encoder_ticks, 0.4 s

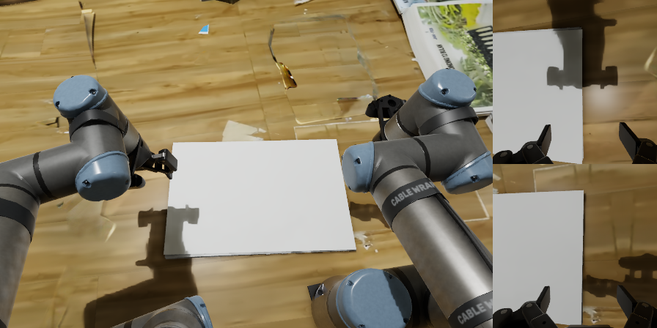R joints -94 -66 -138 -66 98 5, 282 -366 131, 3 13 -99, -16 -98 -13, 87. L joints -82 -78 -129 -66 83 197, 369 134 133, -3 -13 -99, 16 98 -13, 87. Camera 0 -7 852, 45 -11 -89, -21 -98 1
979,1301,481,1300,3159,2109,87,1116,1164,584,1297,2989,4295,87

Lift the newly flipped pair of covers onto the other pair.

done
